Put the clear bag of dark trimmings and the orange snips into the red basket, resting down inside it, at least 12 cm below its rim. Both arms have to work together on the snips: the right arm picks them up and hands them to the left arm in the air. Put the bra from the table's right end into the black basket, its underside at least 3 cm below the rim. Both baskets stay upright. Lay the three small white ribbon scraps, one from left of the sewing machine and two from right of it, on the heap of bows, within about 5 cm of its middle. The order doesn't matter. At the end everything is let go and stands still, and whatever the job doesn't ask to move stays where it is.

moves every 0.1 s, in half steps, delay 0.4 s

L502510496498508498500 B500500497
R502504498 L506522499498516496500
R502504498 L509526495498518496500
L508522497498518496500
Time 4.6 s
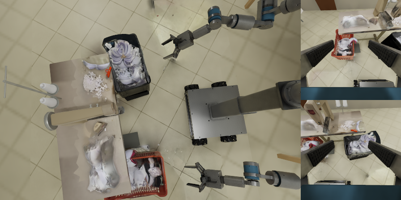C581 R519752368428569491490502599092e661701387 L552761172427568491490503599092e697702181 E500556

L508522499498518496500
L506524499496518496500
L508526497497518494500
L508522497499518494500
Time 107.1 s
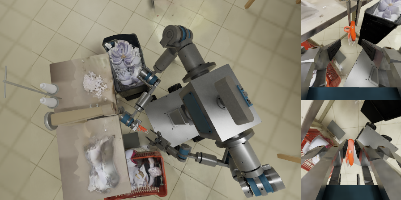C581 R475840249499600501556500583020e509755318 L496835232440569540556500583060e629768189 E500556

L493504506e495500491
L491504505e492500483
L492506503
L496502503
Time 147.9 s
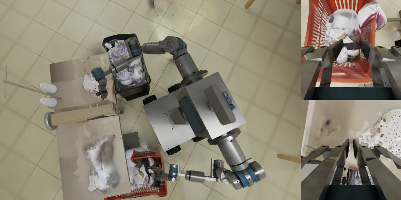C581 R398840307472595487455499589011e476768373 L497876148453588492484501599046e617790160 E500556

R488500516500504500490
R484498519
R483498523499504502490
R481498522
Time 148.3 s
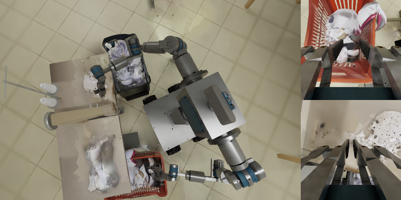C581 R395840311471595487457499590011e476767375 L497876148453588492484501599046e617790160 E500556

R488500516500504500490
R489500515
R484500519499504502490
R481498522
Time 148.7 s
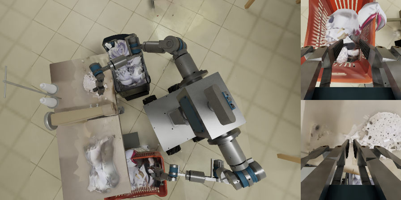C581 R391839315470594488459499591011e476767377 L497876148453588492484501599046e617790160 E500556

R483500523499504502490
R488500516e504504497
R488500516500504500490e503504495
R484502519
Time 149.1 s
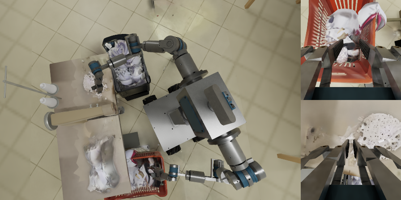C581 R389839318469594488461499592011e476766378 L497876148453588492484501599046e617790160 E500556

R483502521500504500490
R483502521
R488502516499502502490
R489502515
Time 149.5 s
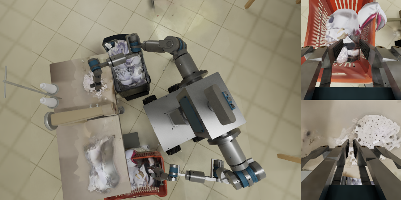C581 R386838322468594488464499593011e476766378 L497876148453588492484501599046e617790160 E500556

R486504516
R486504516
R490504513
R490504513
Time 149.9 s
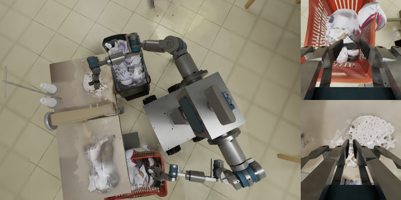C581 R382839326467594489466499594011e476765379 L497876148453588492484501599046e617790160 E500556

R490504511
R494502508
R495504506
R494504508
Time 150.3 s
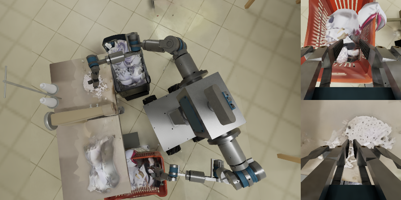C581 R380840330467594489466499594011e475765379 L497876148453588492484501599046e617790160 E500556

R494504508
R494504508
R495502506
R496502505
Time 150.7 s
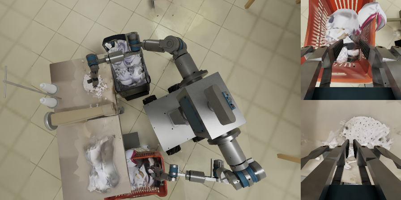C581 R379840331467594489466499594011e475764380 L497876148453588492484501599046e617790160 E500556

R496504505
R496504505e502506492
R495502506e502506492
R496504505
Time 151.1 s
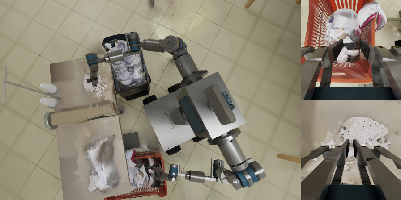C581 R378841333467594489466499594011e475764380 L497876148453588492484501599046e617790160 E500556

R496504505
R496504505
R496504505
R496504505
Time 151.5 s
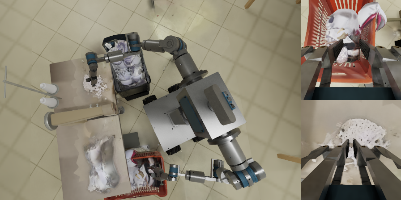C581 R376840334467594489466499594011e475764379 L497876148453588492484501599046e617790160 E500556

R496502505
R499502502500500500523
R500500500500500500523
R500500500500500500520
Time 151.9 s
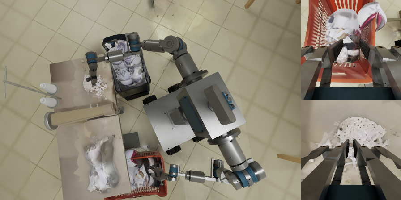C581 R376841335467594489466499594011e475764379 L497876148453588492484501599046e617790160 E500556

R500502500500500500505
hold
hold
hold
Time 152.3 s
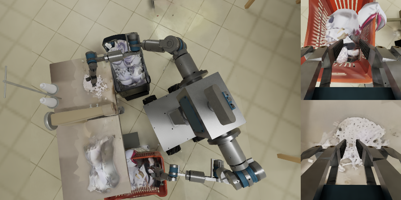C581 R375842336467594489466499594030e475764379 L497876148453588492484501599046e617790160 E500556

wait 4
R509496491500488500515
R515492483502476501515
R515492483500478500510
R517494484501474498500
R519494483501468498500
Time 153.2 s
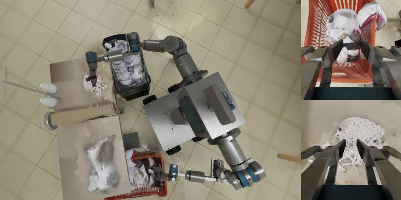C581 R375841335467594489464499593035e475764379 L497876148453588492484501599046e617790160 E500556

R513496486500478500500
R513496486500482500500
R517498482501474498500
R517498482501476498500
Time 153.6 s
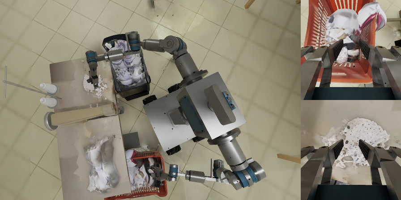C581 R379840332471594483447498584046e475764380 L497876148453588492484501599046e617790160 E500556

R517496482500478500500
R520498481500476500500
R520498481501476498500
R512500488501486498500e499506488
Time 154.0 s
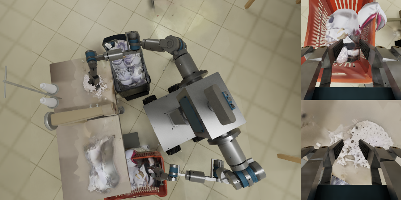C581 R382839328474594479434498575046e475763381 L497876148453588492484501599046e617790160 E500556

R510500487500488500500e501508489
R517500482500482500500
R521500479500478500500
R517500484500484500500
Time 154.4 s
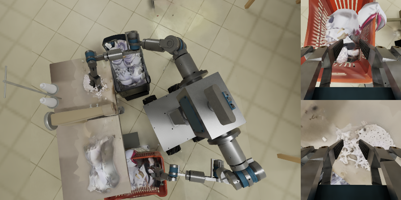C581 R386838325478595476422498562046e474763381 L497876148453588492484501599046e617790160 E500556

R517500484501484498500
R517500482501480498500
R519500478500478500500
R517502484500484500500
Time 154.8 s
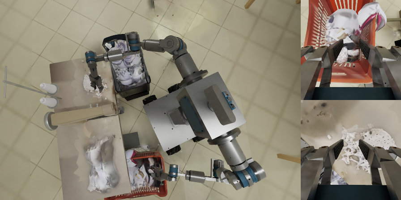C581 R389838322482595473414498551046e474763379 L497876148453588492484501599046e617790160 E500556

R517502484501482498500
R520500481501476498500
R521500479500476500500
R518500480500478500500e498506481
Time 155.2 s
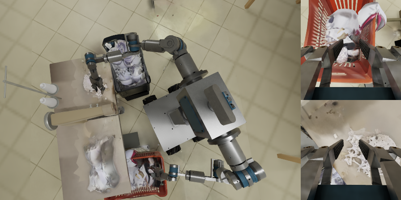C581 R393838318486595472408498538046e473763378 L497876148453588492484501599046e617790160 E500556

R517502482501480498500e498504477
R517502483501482498500
R514502484500484500500
R509502491500490500500
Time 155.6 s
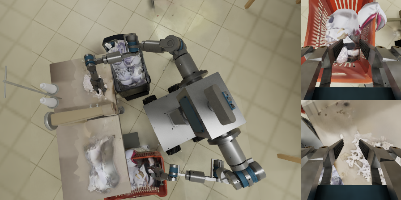C581 R397838314492595470402498522046e472763376 L497876148453588492484501599046e617790160 E500556

R509504491500488500500
R510504489500486500500
R510504489500486500500
R507506490500488500500
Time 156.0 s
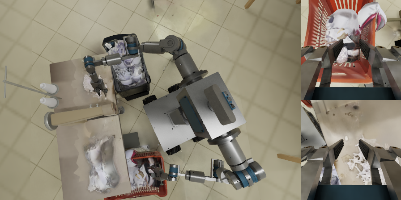C581 R400838311496595470401499511046e472763373 L497876148453588492484501599046e617790160 E500556

R506506492501490498500e499502479
R506504492501490498500e499504479
R506504492
R503506495
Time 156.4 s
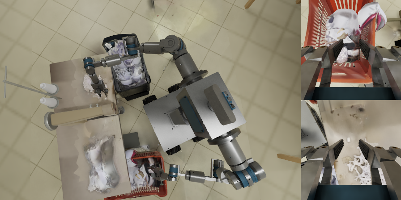C581 R401839309498595470400499501046e471762371 L497876148453588492484501599046e617790160 E500556

R502508496
R502506496
R502506496
R502506496
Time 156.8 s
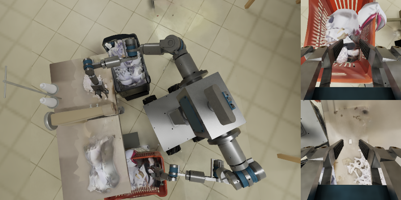C581 R403840307501595470400500494046e470763368 L497876148453588492484501599046e617790160 E500556

R502508496
R501508498
R501508498
R499508497
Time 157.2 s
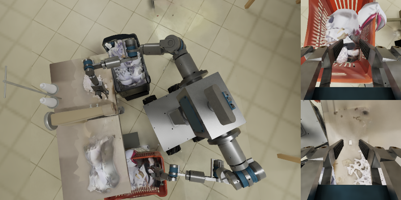C581 R403840306501595470400500494046e471763367 L497876148453588492484501599046e617790160 E500556

R500508496e506510487
R501508498e508510488
R503506499
hold
